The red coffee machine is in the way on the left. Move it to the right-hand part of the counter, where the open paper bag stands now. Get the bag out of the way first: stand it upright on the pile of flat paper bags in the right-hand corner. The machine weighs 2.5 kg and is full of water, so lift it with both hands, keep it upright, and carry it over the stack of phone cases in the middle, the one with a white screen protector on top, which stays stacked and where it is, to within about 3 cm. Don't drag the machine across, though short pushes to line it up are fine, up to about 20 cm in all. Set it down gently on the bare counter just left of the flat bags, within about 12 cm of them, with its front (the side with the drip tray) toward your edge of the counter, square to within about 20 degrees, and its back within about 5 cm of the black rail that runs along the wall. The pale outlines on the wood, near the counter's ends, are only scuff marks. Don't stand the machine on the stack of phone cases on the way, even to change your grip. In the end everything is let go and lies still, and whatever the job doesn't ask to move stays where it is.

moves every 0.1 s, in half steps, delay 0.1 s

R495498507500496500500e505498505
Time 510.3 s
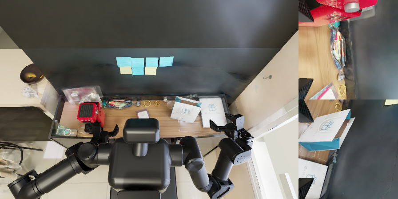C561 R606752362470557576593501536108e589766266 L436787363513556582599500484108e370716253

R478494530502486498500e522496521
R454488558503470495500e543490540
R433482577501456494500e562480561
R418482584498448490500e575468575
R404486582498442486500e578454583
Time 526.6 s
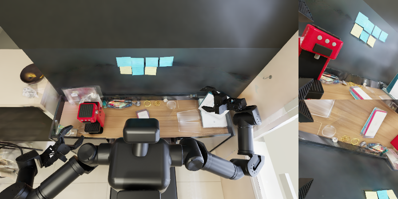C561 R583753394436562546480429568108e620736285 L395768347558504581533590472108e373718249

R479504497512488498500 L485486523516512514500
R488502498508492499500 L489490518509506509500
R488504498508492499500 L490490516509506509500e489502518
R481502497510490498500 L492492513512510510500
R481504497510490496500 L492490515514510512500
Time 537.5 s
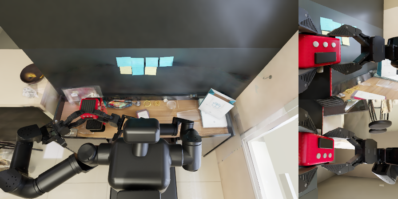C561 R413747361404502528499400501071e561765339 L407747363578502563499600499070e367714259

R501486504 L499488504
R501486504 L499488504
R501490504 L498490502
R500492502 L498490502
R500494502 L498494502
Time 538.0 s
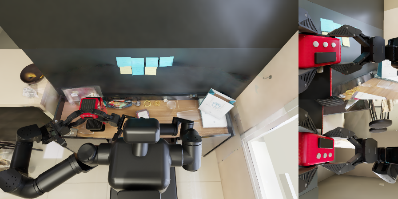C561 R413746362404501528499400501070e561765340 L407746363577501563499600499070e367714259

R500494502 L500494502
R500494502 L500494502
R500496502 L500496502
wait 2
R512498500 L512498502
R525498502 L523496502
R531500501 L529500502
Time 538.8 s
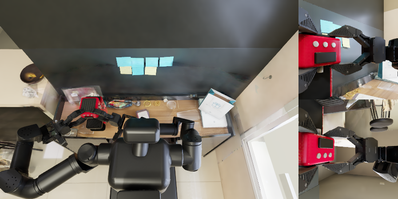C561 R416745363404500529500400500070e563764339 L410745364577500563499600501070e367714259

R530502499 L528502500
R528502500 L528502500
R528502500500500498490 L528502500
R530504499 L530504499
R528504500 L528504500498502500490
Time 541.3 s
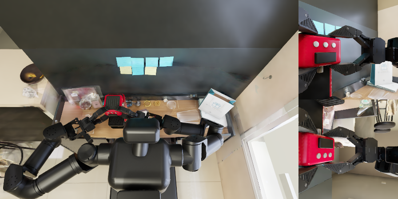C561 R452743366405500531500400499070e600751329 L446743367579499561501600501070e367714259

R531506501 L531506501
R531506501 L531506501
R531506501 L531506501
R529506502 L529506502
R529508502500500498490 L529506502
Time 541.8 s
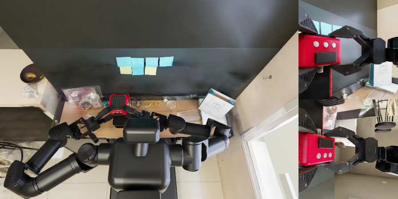C561 R460743367405500531500400499070e606746326 L454743368579499561501600501070e366715261

R529508502 L529506504500502502490
R531508501 L531508503
R531508501 L531508501
R531508501 L531508501
R531508501 L531506501
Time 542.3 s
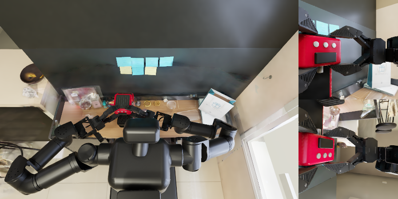C561 R467743368405500532500400498070e612740322 L461743369579498561501600501070e364716266

R531508501500502498490 L531506501
R529508502 L529506502502502502490
R529508504 L529508502
R531508503 L531508503
R531506503 L531506503
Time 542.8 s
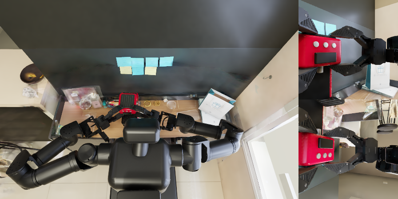C561 R474743369405500533499400497070e617734318 L468743370580498561502600501070e362717272

R531506503 L531506501
R531506503 L531506501
R531506503 L531506503
R531506503 L531504503501502504490
R529506502 L529504502
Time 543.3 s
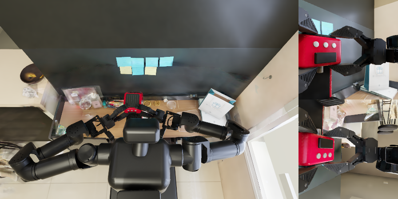C561 R482743370406500533499400497070e620727315 L476743371580498560502600501070e360718281

R529506502 L529504502
R531506503498502498490 L531504501
R531506503 L531504501
R531506503 L531504501
R531506503 L531504501505504503490
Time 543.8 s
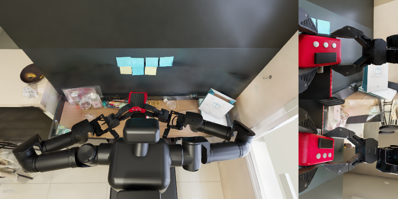C561 R489743371406500534499400497071e623721311 L483743373580498560502600500070e360718292

R531504503 L531504501505504503490
R531504503 L531504501
R531504503 L529502502
R529504504 L529502502
R531504503 L529502502
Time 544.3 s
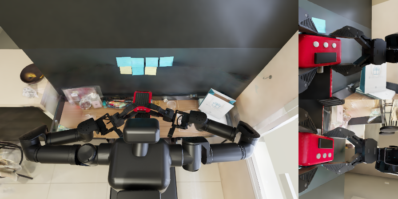C561 R496744372406500534499400497071e625716307 L490744374581498559502600500070e361718305

R531502503 L531502501
R531502503 L531502501
R531502505 L531502501
R531502505496502501490 L531500501
R531500505 L531498503
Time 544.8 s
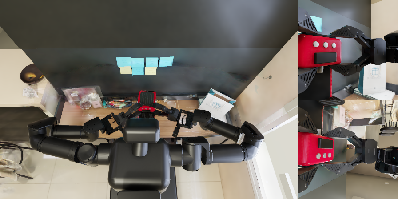C561 R503744373406501534498400497071e626711304 L497744375580499559502600500070e364718319

R529500506 L529498502
R529500506 L529498502
R531498505 L531498503504504501490
R533498507 L531496503504504501490
R532496507 L531494505506502501490
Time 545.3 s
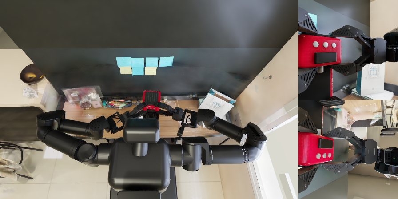C561 R511745374406501534498400498071e626707302 L505745376581500558501600499070e370719330

R532496507 L531494505506502501490
R532496507 L531494505
R532496507 L531494503
R532496507498502502490 L529494504
R532496507 L529494506
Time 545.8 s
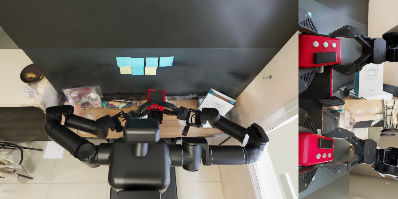C561 R518744375406501534498400497071e627704300 L512745377581499558501600500070e377721340

R532496509 L531494505
R532496509 L531494505
R534496509 L531494505
R534496509498504502490 L532494507
R532494509 L532494507
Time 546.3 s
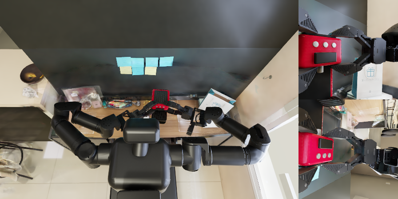C561 R525745377406501535498400497071e627703299 L519745379582499558501600500070e385723347

R532496509 L532494507
R532496507 L529494506
R532496509 L529494506
R532496509 L530494507504502501490
R534494511 L532494509
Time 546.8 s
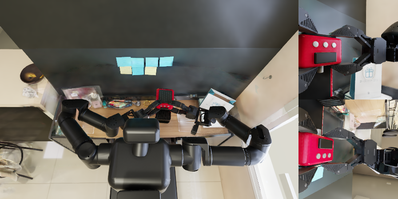C561 R532745378406501535498400497071e627701298 L526745380582500557500600499070e392725353

R534494511 L532494507
R534494511 L532494507
R534494511 L530494507
R534494511496504503490 L530494509506502499490
R532494511 L530494509
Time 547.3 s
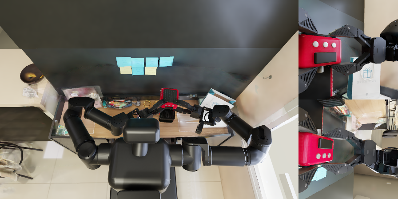C561 R539746379406501535498400497071e627701298 L533746381582500557500600499070e399727357

R532494511 L530494509
R532494511 L530494509
R532496511 L530494509
R532496511 L530496509
R534496511 L530494509
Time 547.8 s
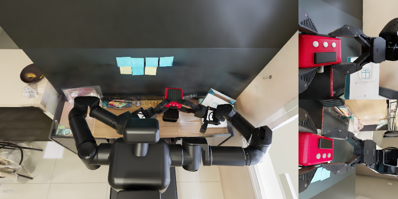C561 R546747381407502536497400498071e627702298 L540747383583500556500600500070e406729360

R534494511498504502490 L530494509
R532494513 L530494509
R532494511 L528494510
R532496511 L528496510504502499490
R532498513 L530496511
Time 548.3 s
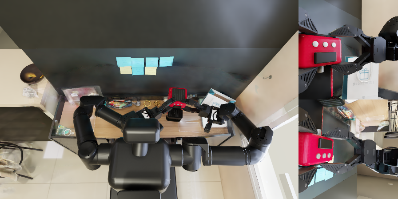C561 R553748382407502536497400498071e627703299 L547748384583500556500600499070e413731362

R532496513499504504490 L530496511
R534494513499504504490 L530494511506500499490
R534496513 L530494511
R532494513 L530494511506500499490
R532494513499504504490 L530494511506500499490
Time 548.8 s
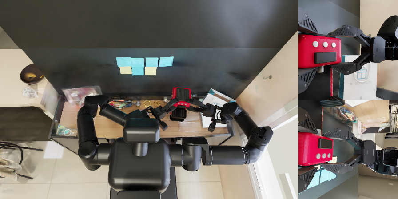C561 R560750384407502536497400498071e627705301 L555750386584501555500600499070e419732363

R532494511499504504490 L528492510506500499490
R532496511 L528494510506500499490
R532496513 L528496512506500497490
R532496513498506502490 L530496511506500497490
R532496513501506504490 L530496511506500499490
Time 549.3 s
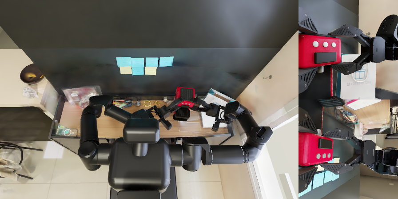C561 R567752386407502537497400499071e626708303 L561752388584500555500600499071e425734363

R534496511 L530496509506500499490
R532498513 L528498510506500499490
R532496513 L528496512506500499490
R530494513 L526494512506500499490
R522500511 L517500507506500497490
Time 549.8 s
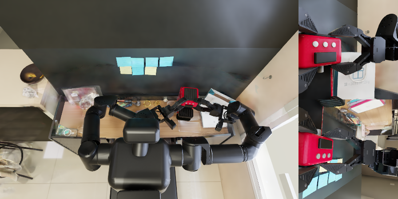C561 R574754387407502537497400498071e626710305 L568755389584501554500600499071e431736363

R513506508 L509506507508498497490e509524491
R511506506 L507506505508498499490
R511506504497504505490 L507506503506500499490
R509506505497504505490 L506506501
R509504505499504504490 L504504501506500501490
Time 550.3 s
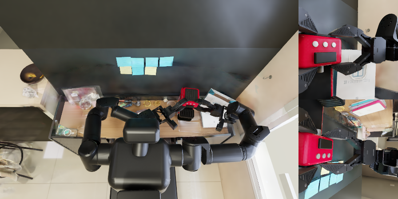C561 R575758388407502537497400498071e625713307 L569759390584500555501600499071e433739362

R509504503499504504490 L506502501506500501490
R509502505499504504490 L506502501508500499490e503520491
R509502505 L506502501506500499490e500522490
R509502503499504504490 L504502499
R509500503499504504490 L504498499506502499490
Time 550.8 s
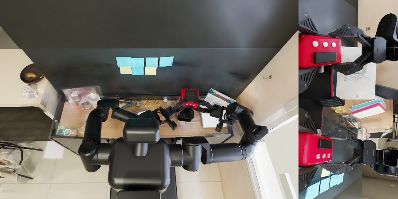C561 R575761388407502537497400498071e625714308 L570761390584500555501600499071e433742361

R509498505499504504490 L504498501506502499490
R509496505499504504490 L504496501508500501490
R509496505499504504490 L504496499508500501490
R509496503499504504490 L504496499506500499490e501516492
R509496503499504504490 L504496499506500499490e500520490
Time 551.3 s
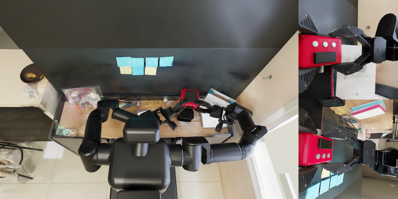C561 R576763388407502537497400498071e625715309 L570763391584500555501600499071e433743360

R509496503499504504490 L504496499506500499490
R509498503499504504490 L504498499
R509500505497504505490 L504500499
R507500505497504505490
R507502503 L502502500
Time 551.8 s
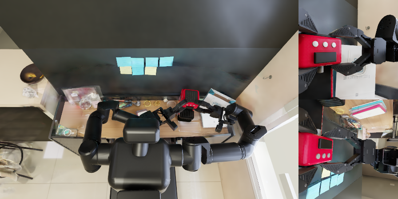C561 R576763388407501537498400498071e625716309 L570763391584499555502600500071e433745359

R507504503 L504504499
R507506503 L504506499
R507508503 L502508500e498520490
R507510503 L502510500e498520488
R505508503 L500508500
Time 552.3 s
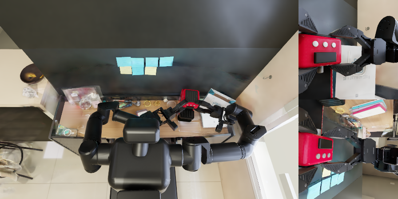C561 R576763389407500537499400497071e624716309 L571763391584498555502600501071e433746359

R504508501 L500508500
R504508501 L500508500
R504508501 L500508500
R504508501 L500508500
R504508501 L500508500
R504508501 L500508500
R504508501 L500508500
R504506497 L499506494
R503504491 L498504490
R505504493498504500538 L500504490503500504538
R507504495496504501538 L501504492503502504538
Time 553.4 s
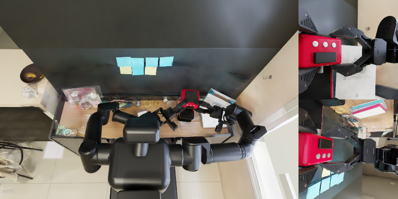C561 R576763388407500537499400496074e625716309 L570763391583498555502600500073e433747358

R508504499496504501534 L503504491503502504534
R510512498495504497517 L503512491503502504518
R510516496493502497500 L502514489503502504505
R510516496493502497500 L502516489
R506512497 L503514491
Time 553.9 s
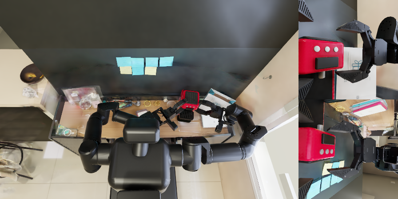C561 R576762388408499538499400497108e625715308 L570762390584497555502600502109e433747358

R504508497 L501508496
R508506489 L492504489
R515504479 L483500482
R517502477 L478500479
R517502477 L476500479
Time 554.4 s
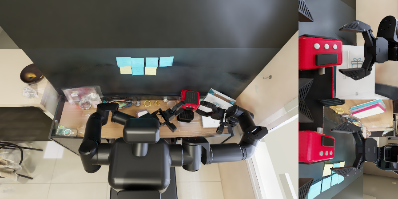C561 R579763385408500539499400498108e625713306 L568763387584498555501600502109e431747358

R514500475 L476500479
R513502478 L481500481
R510482462 L469478470e471504494
R509462444 L455458459e461496498
R508444434 L456438454
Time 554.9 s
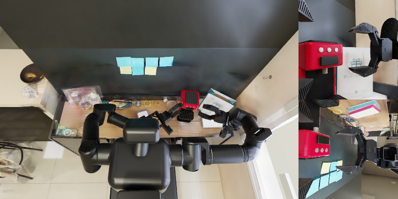C561 R582758376408500539499400498108e626707301 L560759381583498555501600502109e425747357

R499436431 L463428455
R497460458 L478452473
R498490486 L494484489
hold
hold
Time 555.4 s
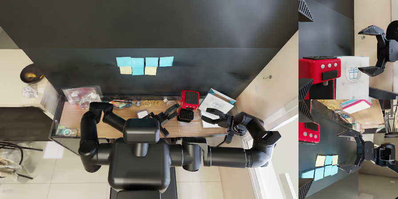C561 R582750368408500539499400498108e626696293 L556750376584498554501600502109e421744359

hold
hold
hold
hold
hold
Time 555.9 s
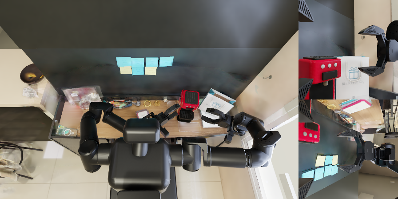C561 R582750368408500539499400498108e626696293 L555750376584498555501600502109e421744359

hold
hold
hold
hold
hold
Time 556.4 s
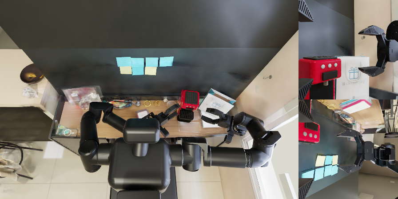C561 R582750368408500539499400498108e626696293 L555750376584498555501600502109e421744359

hold
hold
hold
hold
hold
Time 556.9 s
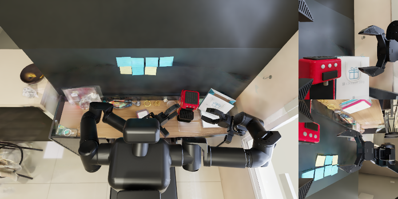C561 R582750368408500539499400498108e626696293 L555750376584498555501600502109e421744359

done
